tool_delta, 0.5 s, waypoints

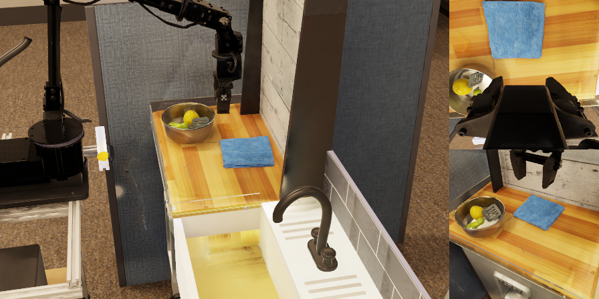R -5 538 1050, 1 100 1, 8 1 -100, 49. Camera 673, 0 53 85, 100 0 0

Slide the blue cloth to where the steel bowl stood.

R499498500500500500501
